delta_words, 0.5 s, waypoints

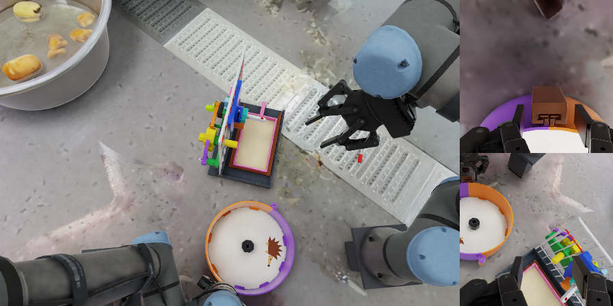R 198 513 234, -65 75 -13, -58 -37 72, 52. L 5 866 -102, -1 100 1, -83 -1 55, 51. Camera 973, 3 94 34, 100 -3 0

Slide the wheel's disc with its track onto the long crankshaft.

R right 0 open 1 L left 1 up 43 tipaway 0 close 1
